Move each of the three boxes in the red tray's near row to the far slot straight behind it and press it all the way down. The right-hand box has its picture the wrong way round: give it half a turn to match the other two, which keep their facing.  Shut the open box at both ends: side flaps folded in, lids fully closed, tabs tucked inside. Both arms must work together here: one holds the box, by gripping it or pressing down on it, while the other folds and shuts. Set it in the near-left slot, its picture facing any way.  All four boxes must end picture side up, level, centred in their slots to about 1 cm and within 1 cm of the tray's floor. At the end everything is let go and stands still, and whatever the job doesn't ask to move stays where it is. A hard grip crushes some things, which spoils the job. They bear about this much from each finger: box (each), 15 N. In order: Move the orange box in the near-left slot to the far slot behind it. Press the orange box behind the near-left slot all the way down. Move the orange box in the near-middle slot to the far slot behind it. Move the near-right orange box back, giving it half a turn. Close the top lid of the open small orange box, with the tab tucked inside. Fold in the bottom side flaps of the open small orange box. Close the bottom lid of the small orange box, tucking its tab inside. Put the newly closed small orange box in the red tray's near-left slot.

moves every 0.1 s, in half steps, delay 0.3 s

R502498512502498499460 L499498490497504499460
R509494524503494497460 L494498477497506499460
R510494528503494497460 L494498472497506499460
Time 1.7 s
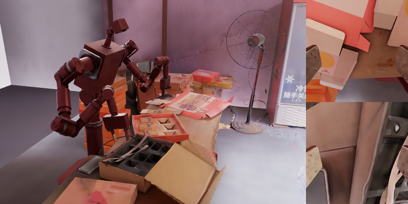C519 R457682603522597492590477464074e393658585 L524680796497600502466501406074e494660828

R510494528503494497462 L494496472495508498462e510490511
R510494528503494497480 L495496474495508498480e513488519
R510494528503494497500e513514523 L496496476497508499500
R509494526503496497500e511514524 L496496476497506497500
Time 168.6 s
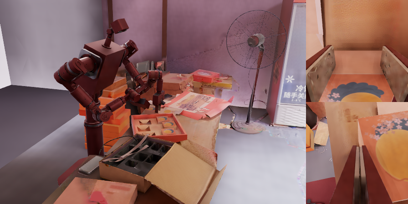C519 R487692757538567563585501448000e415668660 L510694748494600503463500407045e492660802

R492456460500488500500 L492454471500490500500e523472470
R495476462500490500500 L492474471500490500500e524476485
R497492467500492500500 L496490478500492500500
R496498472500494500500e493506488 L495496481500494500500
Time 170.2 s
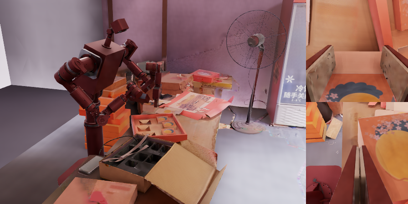C519 R482676738525567570594501466000e419668649 L507679733494600501482499402045e501648790

R498500471500492500500 L494500479500492500500e512484492
R498500471498494501500e492502496 L494500479500492500500e515482495
R499500479e490504508 L497500486
R500500481500496500500 L495500487500498500500
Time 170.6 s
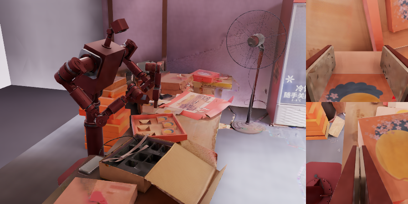C519 R481676733521567572596501471000e419668645 L506679730494600501487500401045e501647787

R498500475500492500500 L493500481500494500500
R497500469500494500500 L494500479500492500500
R497500469500494500500e493502492 L494498479500492500500e512482493
R498502471500492500500e495502498 L493498479501494502500e517478494
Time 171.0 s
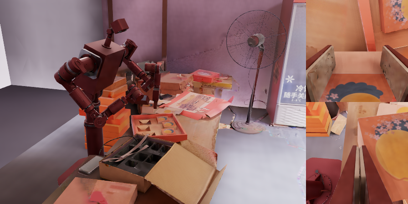C519 R480676728518567572597501475000e418669644 L505679726494600500492500400045e502644786

R500500481 L495500487
R500500481500496500500 L495500485500496500500
R498500475500494500500 L493500481500492500500
R498500471500494500500 L494500479498492501500e510482492
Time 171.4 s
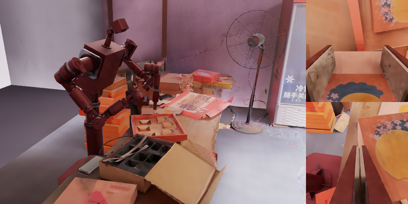C519 R479677723513567573598501481000e418669642 L504679722494600500498500400045e504641784

R497500469500494500500e497500499 L494500479498492501500e515480495
R497500469500492500500e497500503 L494498479500492500500
R498500482 L495500485
R498500484500496500500 L495500485500496500500
